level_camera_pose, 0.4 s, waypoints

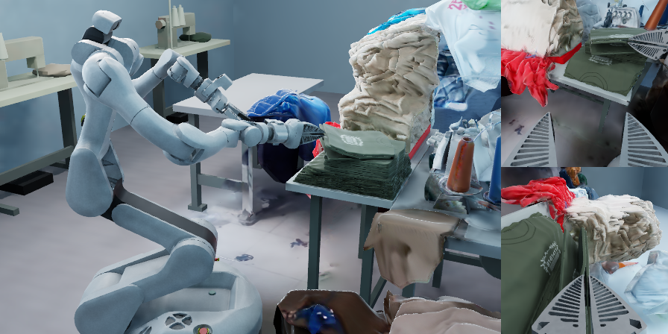R 257 612 2043, 81 17 56, 21 -98 -1, 5. L -15 625 2211, 76 65 -1, -2 1 -100, 119. Base. Camera 806, 0 34 94, 100 0 0
R564653761581517556521402499005 L496656803576565499498501400119 B500500500

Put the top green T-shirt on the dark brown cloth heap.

R564658761581517556521402499022
